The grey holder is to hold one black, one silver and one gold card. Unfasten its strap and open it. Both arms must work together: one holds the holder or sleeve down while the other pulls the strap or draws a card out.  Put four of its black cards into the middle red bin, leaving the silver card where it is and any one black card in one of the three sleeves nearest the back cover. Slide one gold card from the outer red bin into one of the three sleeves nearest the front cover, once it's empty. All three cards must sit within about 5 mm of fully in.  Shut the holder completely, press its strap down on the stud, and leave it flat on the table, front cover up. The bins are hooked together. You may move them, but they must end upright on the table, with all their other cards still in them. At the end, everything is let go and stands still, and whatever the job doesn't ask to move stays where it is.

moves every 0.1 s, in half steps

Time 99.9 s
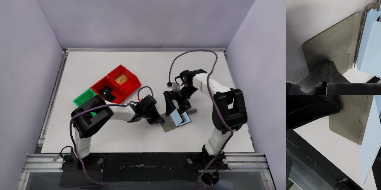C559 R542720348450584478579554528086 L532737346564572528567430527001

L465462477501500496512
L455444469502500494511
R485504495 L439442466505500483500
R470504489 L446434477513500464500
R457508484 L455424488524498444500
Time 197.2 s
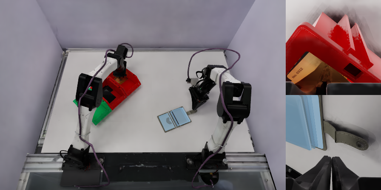C559 R574729360464592484586539531000 L469736418502591542600501492000

L532506451489504495500
L538506447487504494500
L541506444485506493500
L545506443483506493500
L541506442481506492500
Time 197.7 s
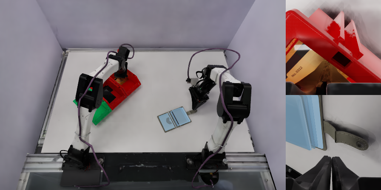C559 R574729360464592484586539531000 L470736417500589545600503494000

L541506442482506490500
L542508440482508490500
L540508439482508490500
L539506443482508490500
L535506448480508490500
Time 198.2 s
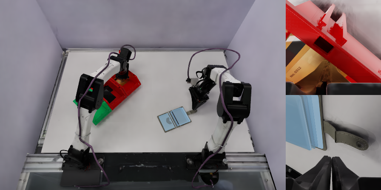C559 R574729360464592484586539531000 L472736415500589545600503494000

L530508451480508490500
L527506452480506490500
L527506454480506490500
L525506453480508490500
L527506454481508492500
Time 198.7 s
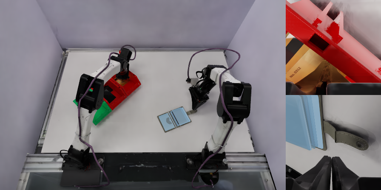C559 R574729360464592484586539531000 L473736415500589545600503494000

L527506454481508492500
L525506453481508492500
L526506458482508490500
L523504459484506491500
L523504461484506491500
L523504461484506491500
L523504461484506491500
L523504461484506491500
L521504460484506491500
L521504460484508491500
L521504460484508491500
L521504460484508491500
L521504460484508491500
L521504460484506491500
L500500500500500500500
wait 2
L502500494
L505500491494502498500
L509500486491504495500
L512500481489504495500
L513498477485506493500
L515498473483506493500
L520496471482508490500
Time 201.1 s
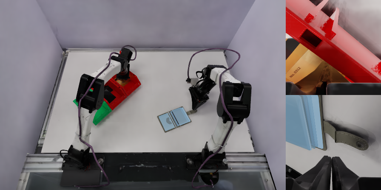C559 R574729360464592484586539531000 L474736414501590544600502494000

L519496472484508491500
L518496476486506491500
L515496479488506492500
L514496483490506493500
L514496483490506493500
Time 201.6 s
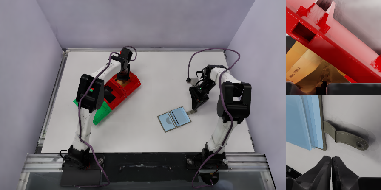C559 R574729360464592484586539531000 L474736412503591541600500492000

L514496483490506493500
L512496487491504495500
L509496492495504496500
L505494497
L504494499
